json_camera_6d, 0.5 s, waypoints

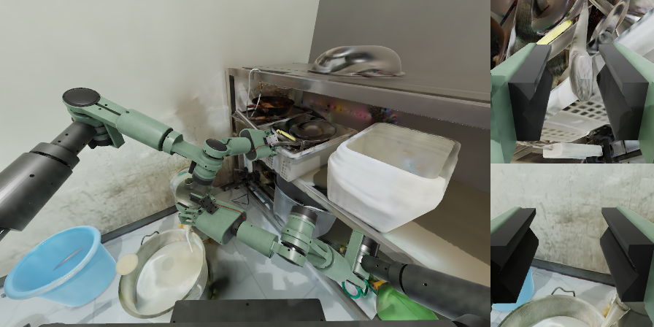R -181 120 494, -81 -18 55, 57 -42 70, 35. L 119 -83 634, 57 -15 81, 31 95 -4, 25. Base. Camera 1123, -2 -81 -58
{"right": {"position": [-0.181, 0.120, 0.494], "rotation": [-0.107, -0.887, -0.449, 0.570, -0.425, 0.703], "gripper": 0.035}, "left": {"position": [0.119, -0.083, 0.634], "rotation": [0.764, -0.274, -0.584, 0.307, 0.951, -0.044], "gripper": 0.025}, "base": [0.000, 0.000, 0.000]}

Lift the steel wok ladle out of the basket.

{"right": {"position": [-0.181, 0.120, 0.494], "rotation": [-0.106, -0.887, -0.449, 0.571, -0.424, 0.703], "gripper": 0.037}, "left": {"position": [0.129, -0.086, 0.651], "rotation": [0.764, -0.274, -0.584, 0.307, 0.951, -0.044], "gripper": 0.000}, "base": [0.000, 0.000, 0.000]}
